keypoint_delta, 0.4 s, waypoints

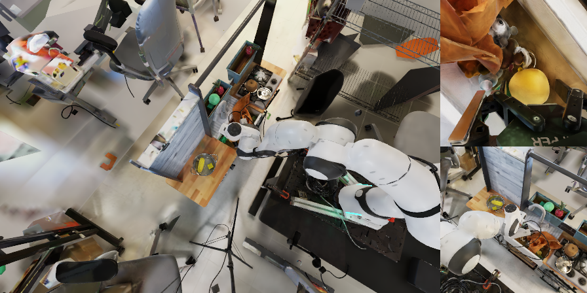R 88 1102 367, 5 98 20, 30 17 -94, 84. Camera 1152, 0 96 27, 100 0 0

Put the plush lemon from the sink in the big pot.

R496509503499500496497499505
